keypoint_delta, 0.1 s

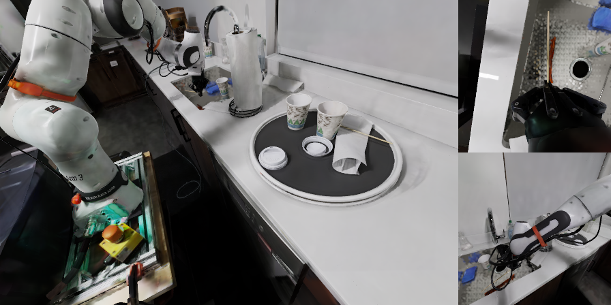R -251 480 1061, -17 97 17, 74 1 68, 4. Camera 477, -10 68 73, 99 15 0

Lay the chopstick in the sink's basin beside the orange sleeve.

R501549519498497513492497506
